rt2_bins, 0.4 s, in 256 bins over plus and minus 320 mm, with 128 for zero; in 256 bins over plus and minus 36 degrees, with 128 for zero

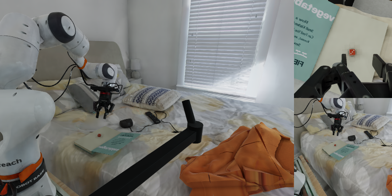R 472 188 158, -53 -18 -83, -33 94 1, 49. Camera -113 -538 585, 79 52 -32, 55 -84 0

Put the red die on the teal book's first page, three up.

1 128 128 128 128 128 128 115
